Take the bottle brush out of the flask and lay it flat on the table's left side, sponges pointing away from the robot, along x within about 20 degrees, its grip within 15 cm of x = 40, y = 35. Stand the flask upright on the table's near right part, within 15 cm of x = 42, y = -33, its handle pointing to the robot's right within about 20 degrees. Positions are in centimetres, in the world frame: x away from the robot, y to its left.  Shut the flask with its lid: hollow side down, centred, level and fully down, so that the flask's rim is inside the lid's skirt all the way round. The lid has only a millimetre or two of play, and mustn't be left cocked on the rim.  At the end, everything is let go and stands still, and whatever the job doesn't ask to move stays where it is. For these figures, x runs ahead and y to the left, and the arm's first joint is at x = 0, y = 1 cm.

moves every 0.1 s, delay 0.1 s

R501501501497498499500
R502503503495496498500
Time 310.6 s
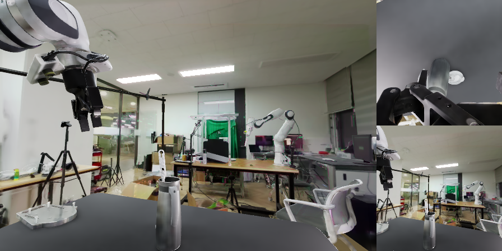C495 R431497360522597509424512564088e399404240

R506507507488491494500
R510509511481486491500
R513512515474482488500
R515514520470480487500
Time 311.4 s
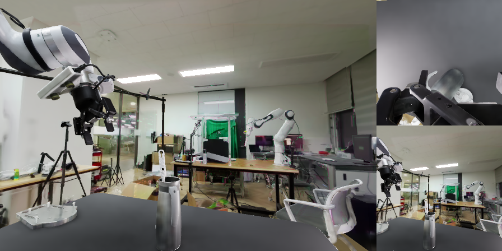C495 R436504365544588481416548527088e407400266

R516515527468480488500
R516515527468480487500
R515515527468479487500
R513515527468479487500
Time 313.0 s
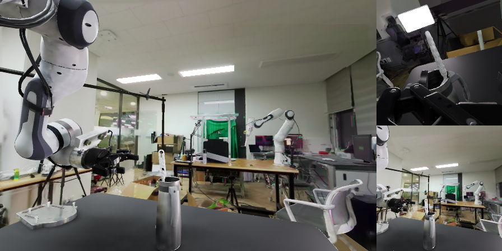C495 R454524390599508486484531406088e420430328

R520503509475482486500
R519500505478484488500
R514497503483488491500
R509496502488491493500
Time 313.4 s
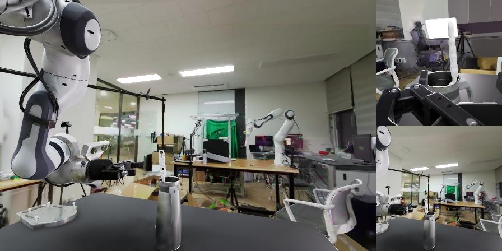C495 R461528393600493503504506400088e420434331

R504495502492493496500
R502495502495495497500
R500494502497496498500
R500494502498497499500
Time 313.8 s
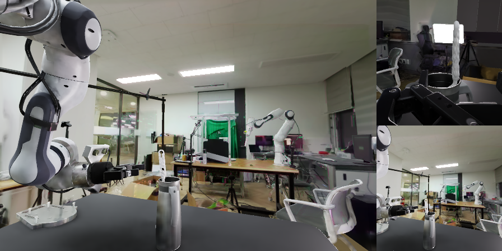C495 R462528393599491507507500400088e420434331

R500494502498497499500
R501494502498497499500
R501494501
R501495500
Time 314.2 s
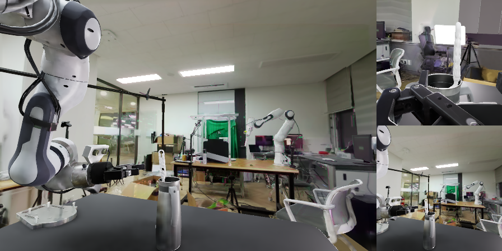C495 R462527393599490508508499400088e420433331

R500496500
R500498501
hold
hold
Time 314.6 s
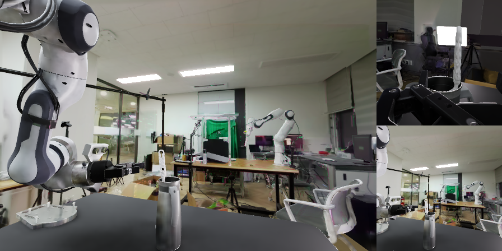C495 R462526393599490510510498400088e419432329

hold
hold
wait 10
R513500500500501500462
R525498501500501500462
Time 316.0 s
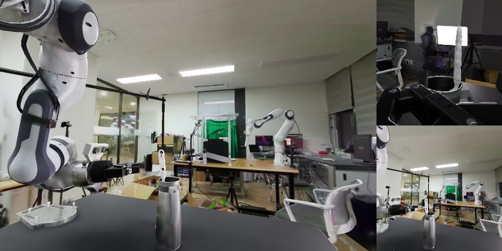C495 R462526393599490510510498401087e420432329

R524498501500501500465
R528497500499501501475
R527496499499500501484
R526494499499500501493
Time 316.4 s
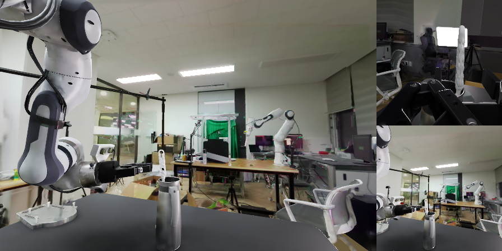C495 R470526394599489510509498400050e422432329

R520494498
R517493497
R514493497
R514492497498499502500
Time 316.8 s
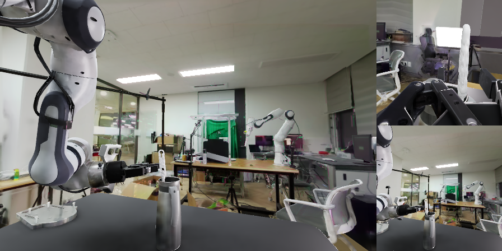C495 R475526394599489509509498400050e424432329

R514492496
R514492496
R513492495
R512493496
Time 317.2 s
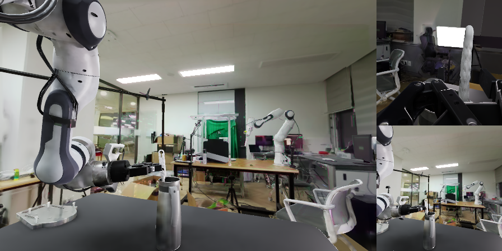C495 R478526395599490510509497401050e425431328

R510494496
R507494496
R505494496
R504494496
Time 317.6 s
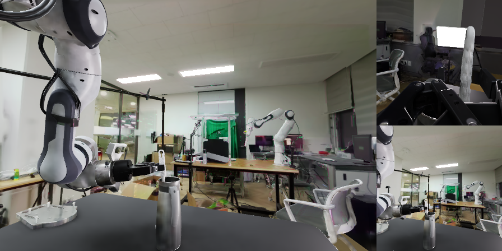C495 R480526395599490510509496401050e426430328

R503494496
R503494496
R503495496
R502496497
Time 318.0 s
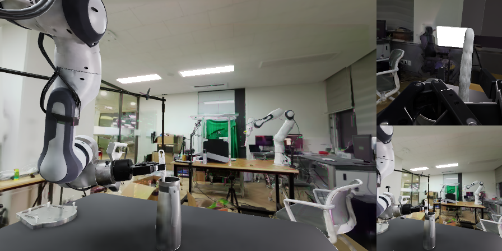C495 R480525394599490510510496401050e426429327

R500498498
hold
R498501500
R499502501
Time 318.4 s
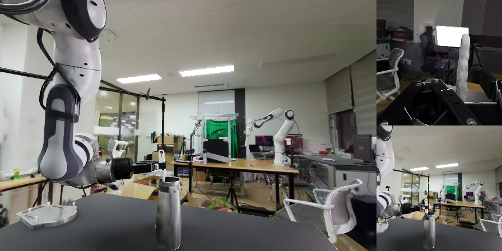C495 R481524393599491510510496401050e426428326

hold
hold
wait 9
R500501501500501499460
R500501501500501499460
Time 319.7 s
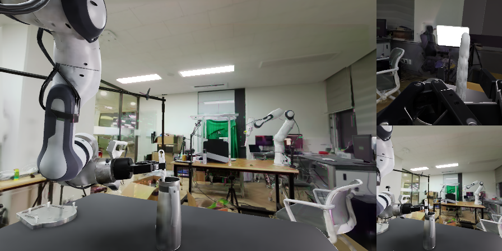C495 R481524393599491510510496401047e426428326

R500500501500501499460
R500499500500501499463
R500498499500501499473
R500497498500501499482
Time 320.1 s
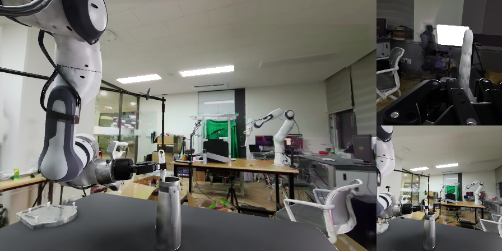C495 R481525394599491510510496401016e426429326

R500497498500500499486
R499498498500500499486
R499498498500500500486
R499499499
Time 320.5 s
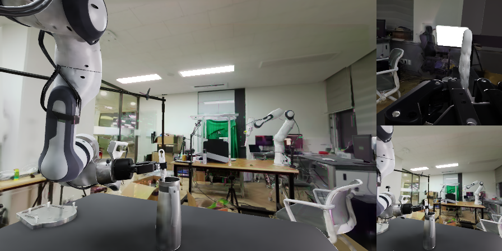C495 R481524394599491510509496401014e426428326

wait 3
R499492499
R500485499
R500465500
R501447500
R502432499
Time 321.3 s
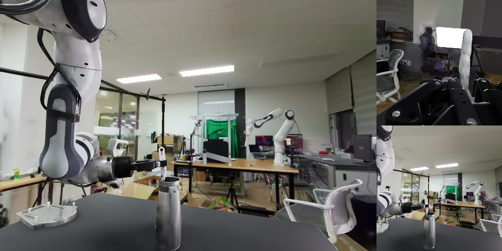C495 R481519395599490510509496401014e426425323

R502425497
R503425494
R504427494499499503490
R504429493499499504490
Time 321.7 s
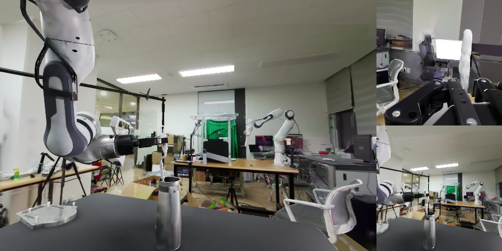C495 R481499397599487509508496400014e423417314

R504431494499499504490
R504434494500499504490
R503437495500499504490
R503444495500499504490
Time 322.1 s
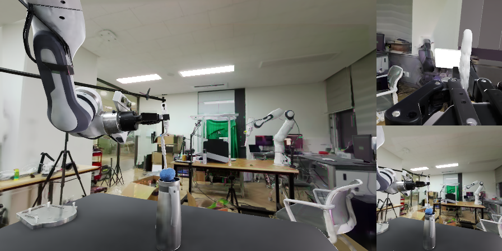C495 R482474397599487508508496400014e420407300

R503450495499498504490
R502455496500499504490
R501458497500499504490
R492470497505503507490
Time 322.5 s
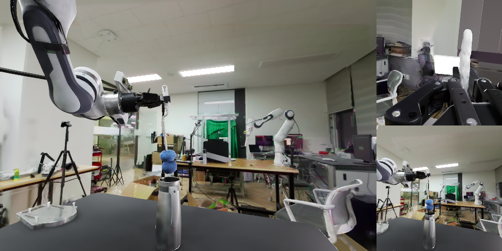C495 R483460397599488508508496400014e418403291

R483480498509506510490
R471492500513510513490
R463498500516514515490
R457504501519517515490
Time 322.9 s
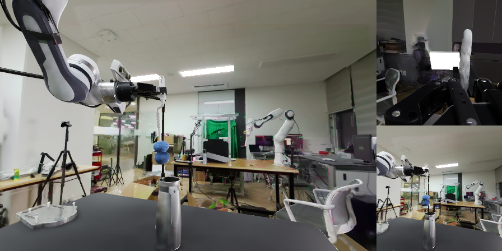C495 R478453395600495501501504400014e416402288

R456509503521518516490
R456514505522519516490
R458518505522519516490
R458523506522520515490
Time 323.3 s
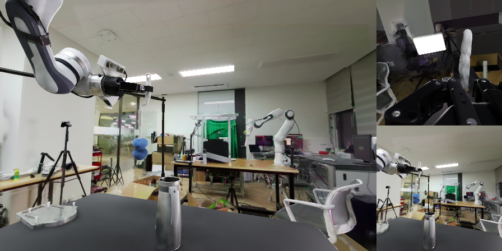C495 R464454393598512485483521404014e415404293

R457527505522520515490
R456538505522521515490
R455546505522521515490
R454559505522521515490
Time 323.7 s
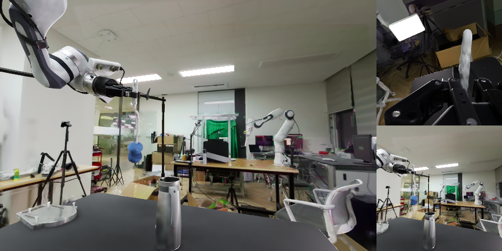C495 R451461392591530472462535414014e415408301

R454569505522521514490
R454575505522521514490
R454579506522521514490
R454580507523520514490
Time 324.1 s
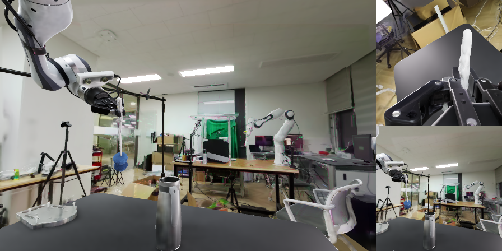C495 R438481391579549463441542431014e415412308

R455579507523520514490
R455578505523520514490
R456578502522521514490
R457578500522521514490
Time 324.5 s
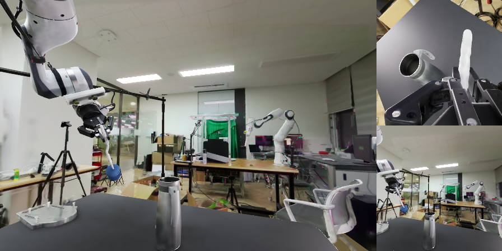C495 R424504392563567462424544452014e416415313

R458578499522521514490
R458578498522521514490
R458577497522522514490
R457576497521522514490
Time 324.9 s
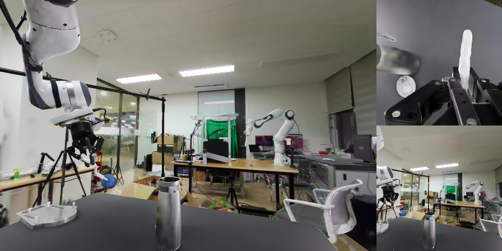C495 R410528392546583467411539475014e417417315

R457576496521522514490
R457576496521522514490
R457576496521522514490
R457575497520522515490
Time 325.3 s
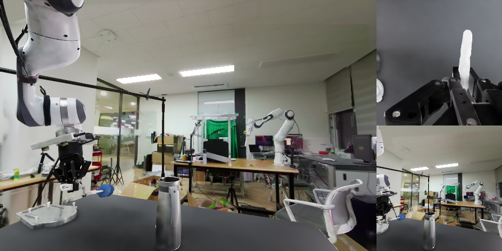C495 R396551392528594478404528499014e418419317

R459575498520522515490
R461574500520521514490
R460574501520521513490
R464563503515517510490
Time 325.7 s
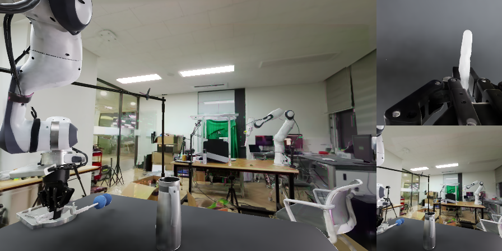C495 R382577390507600496403508524014e417426325

R467551505511513507490
R473537510507508503490
R477527516506506501490
R481521517504504500490
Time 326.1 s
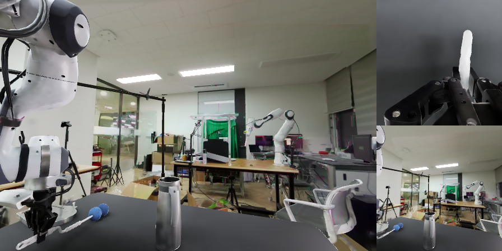C495 R372590389502600502405501532014e412434331

R484519516503503500490
R490517513502503500490
R495515510502503500490
R499512508502503500490
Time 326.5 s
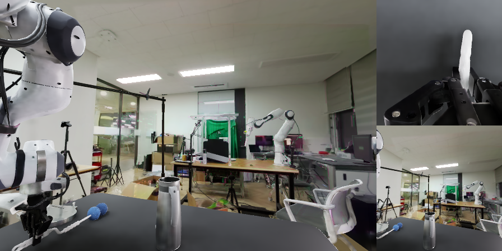C495 R368593392501600503405500532014e409438333

R501510506502503499490
R502507506502503499490
R502506506502503499490
R502505505502503499490
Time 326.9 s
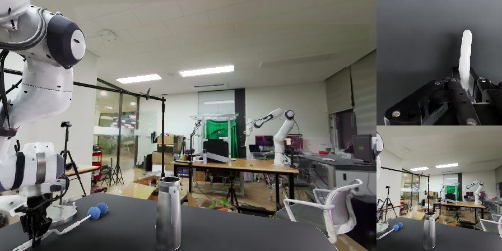C495 R367594392501600503405500532014e408440334

R502505505502503499490
R502505504502503500490
R501503503
R500502502
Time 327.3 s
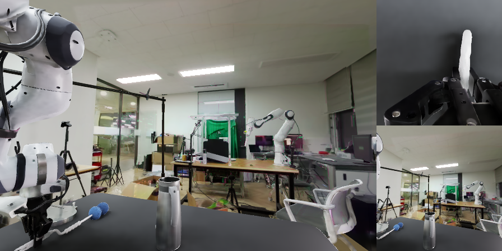C495 R368595393502600504406500535014e407440334

hold
hold
hold
hold
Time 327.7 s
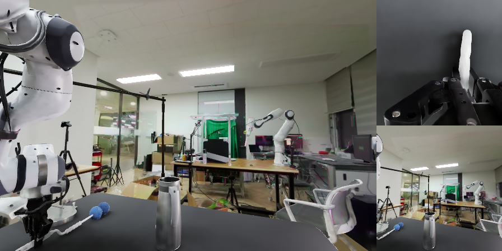C495 R368596394502600505407500535014e407441334

R500499499500500500531
R500499499500500500531
R500499499500500500530
R500499499500499500522
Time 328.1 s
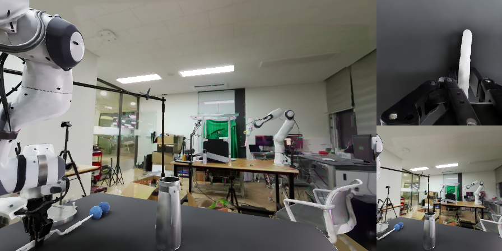C495 R368596394502600505407500536032e407441334

R500499499500499500513
hold
hold
hold
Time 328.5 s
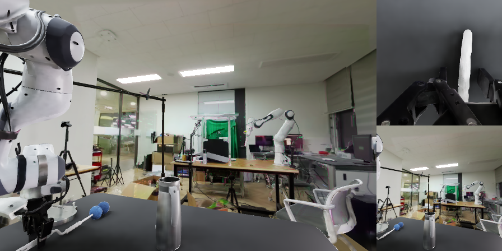C495 R368596394502600505407500536045e407441334

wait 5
R500493499500500500540
R500488499500500500540
R501473499500500500540
R501458498499500500531
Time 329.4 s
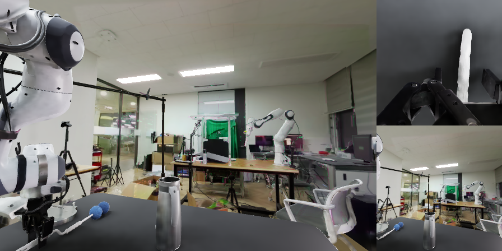C495 R368595394502600505406500535061e408440334

R513445497499505500522
R527438495498511500514
R549438493497520499505
R564441490496526500500
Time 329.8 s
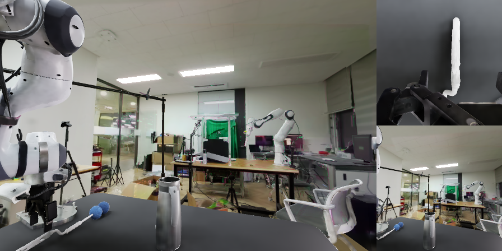C495 R371580397501600507410497543088e412430327

R572444488496531500500
R573446487496533500500
R571447486497535500500
R568447486497536501500
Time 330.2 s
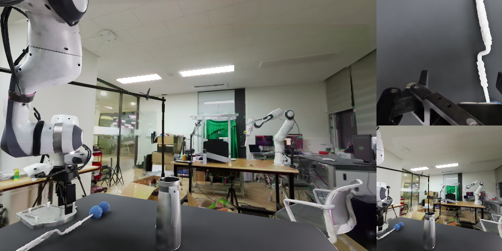C495 R393566398502600506427497569088e419419317

R566446486497536501500
R565446487497536502500
R564447488497536502500
R564448488497536502500
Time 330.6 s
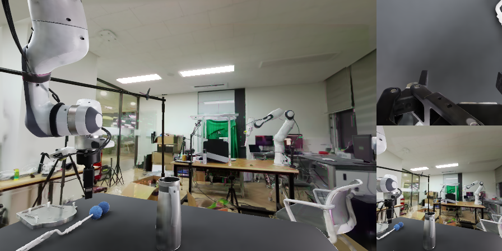C495 R412553397502600505452497588088e423411307

R565452489497536502500
R565455490497535502500
R566460491498535502500
R566463494498534503500
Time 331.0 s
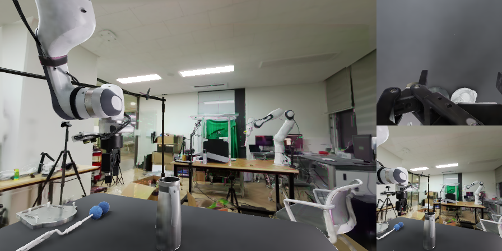C495 R433540396503600503485497599088e425406298

R566469497498534503500
R567474499498533504500
R569482501498533504500
R571488502498532505500
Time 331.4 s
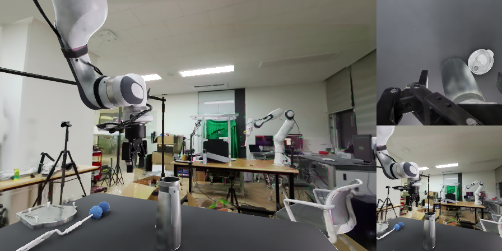C495 R459530394504600503521496598088e428405294

R570495503498530505500
R568500506498529505500
R558503507498525505500
R548504509498522505500
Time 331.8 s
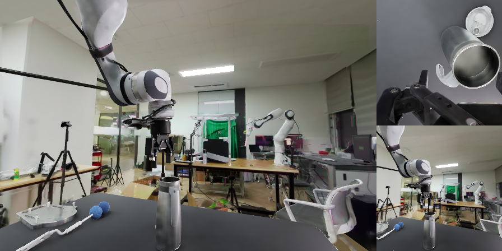C495 R479528393504600502545496589088e433406295

R532504509498517505500
R520503509498512505500
R508502508498508505500
R501501507499505505500
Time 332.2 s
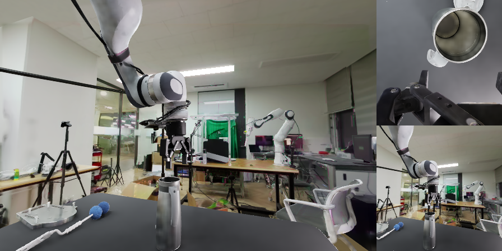C495 R492529394504600501559497581088e438409299

R497501506499504504500
R496501504499503504500
R496501503499503504500
R496501503499502504500
